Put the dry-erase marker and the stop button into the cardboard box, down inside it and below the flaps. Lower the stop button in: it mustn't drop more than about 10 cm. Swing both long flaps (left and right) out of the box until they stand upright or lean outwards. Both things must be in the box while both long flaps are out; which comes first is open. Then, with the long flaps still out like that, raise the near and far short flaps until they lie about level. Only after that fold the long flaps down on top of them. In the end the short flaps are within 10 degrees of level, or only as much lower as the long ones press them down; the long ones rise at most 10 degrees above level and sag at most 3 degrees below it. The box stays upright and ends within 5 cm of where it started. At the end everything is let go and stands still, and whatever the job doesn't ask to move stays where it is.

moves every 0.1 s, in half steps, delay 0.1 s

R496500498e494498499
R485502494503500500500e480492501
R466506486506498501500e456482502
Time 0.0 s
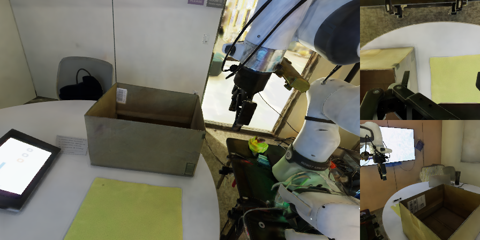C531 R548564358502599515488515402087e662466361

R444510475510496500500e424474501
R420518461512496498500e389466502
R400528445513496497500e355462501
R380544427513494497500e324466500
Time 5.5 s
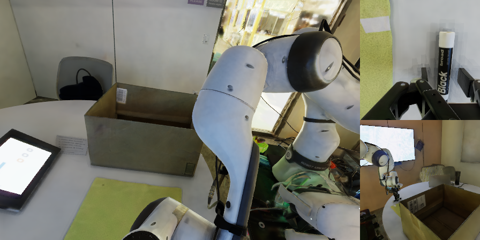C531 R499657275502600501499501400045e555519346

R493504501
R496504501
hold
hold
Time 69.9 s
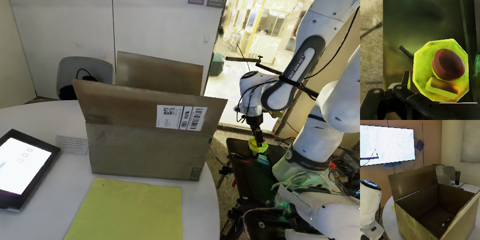C531 R616624419543590494487499401086e624461384

R515524503
R514522504
R513520507
R513520507
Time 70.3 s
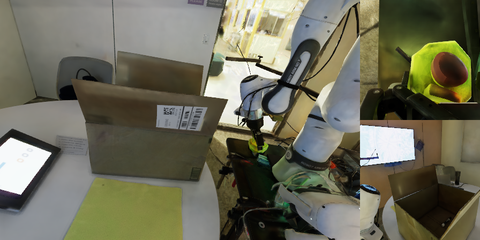C531 R617627418543590493488498401086e620462387

R515522509503504498500
R515520509
R513514510505504496500
R510510510505504496500
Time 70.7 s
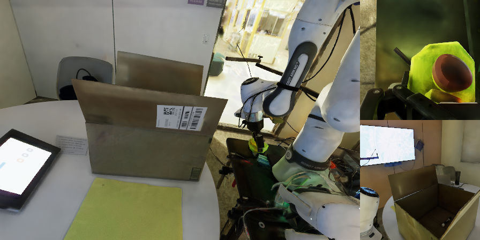C531 R618629417542590493489497401086e617463389

R507506512505504496500
R506504513505504496500
R506504513505504496500
R506502513506504498500
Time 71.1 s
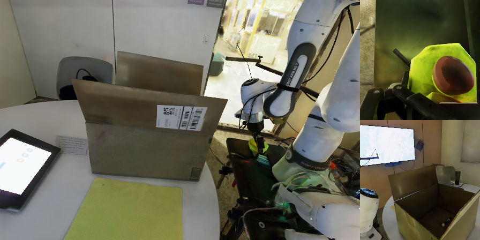C531 R619630417543590493489498401086e616463390

R504502512503504498500
R502502506
hold
hold
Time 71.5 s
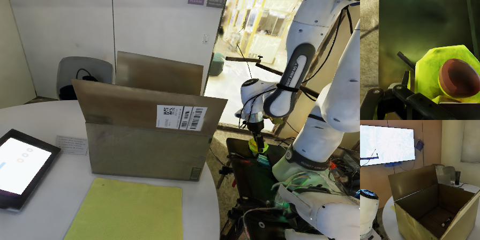C531 R619630419543590494487499401086e615464391

hold
hold
R499500498500500500474
R499498498500500500474
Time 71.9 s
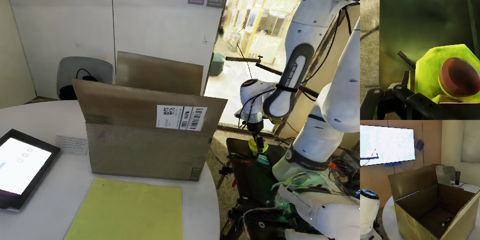C531 R619630419544590494487500401084e614464391

R499498498500500500477
R499500498500500500481
R499500498500500500481
R499500498500500500481
R499500498
R499500498
R499500498
R499500498
R499500498
R499500498
R499500498
R499500498
R499492498
R497484500
R494462499
R492440499
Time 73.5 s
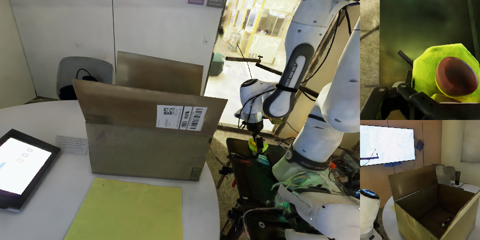C531 R619630419544590494487500401079e615464390

R480412501500504500490
R470394501498506504490
R446380500498514507490
R428372503498520507490
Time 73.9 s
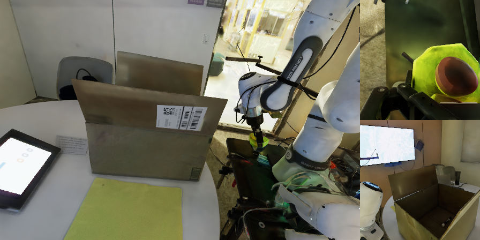C531 R616621420546589494483502401079e625461383

R409368508498528507490
R398368513497532505490
R390370516497538502490
R390374519497542500490
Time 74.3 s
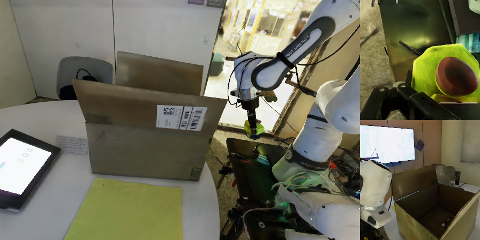C531 R601602421540590485466500406079e639460374

R387382519499544498490
R384390518499544496490
R393410516499540496490
R402428515498536494490
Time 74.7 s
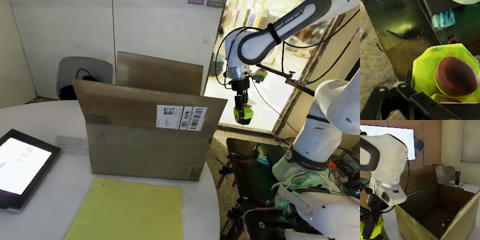C531 R583586422534591477446499416079e638460374

R412442514499532493490
R412452511498532491490
R411456510497532492490
R408460510497530492490
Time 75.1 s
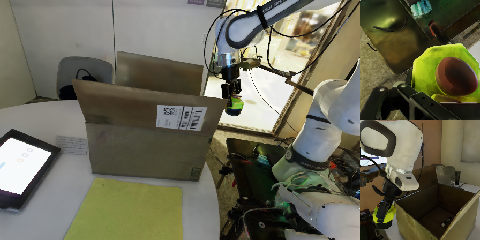C531 R569579423530591471433499426079e631460376

R405466509498530494490
R404470508498530494490
R403472506498530494490
R431478506498522494490
